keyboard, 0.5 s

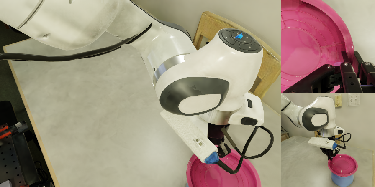R 157 560 319, 0 100 1, -52 -1 85, 11. Camera 677, 0 73 68, 100 0 0

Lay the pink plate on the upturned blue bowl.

> f1 s1 x11
